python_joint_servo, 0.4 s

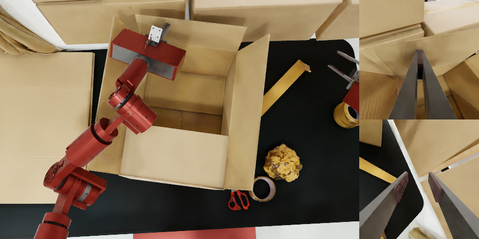R joints 146 -68 -70 -63 43 87 -95, 643 -426 241, 73 43 -53, 68 -41 60, 39. L joints -156 -101 138 -68 -16 70 -31, 704 79 369, 76 -33 -57, -40 -92 0, 0. Camera 285 60 1221, 20 -1 -98, -4 -100 0
right.servo_j([2.545, -1.187, -1.217, -1.102, 0.756, 1.521, -1.656])
right.gripper.move(0.039)
left.servo_j([-2.718, -1.756, 2.401, -1.183, -0.271, 1.224, -0.548])
left.gripper.move(0.000)

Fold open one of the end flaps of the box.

right.gripper.move(0.040)
left.servo_j([-2.686, -1.761, 2.394, -1.116, -0.203, 1.075, -0.569])
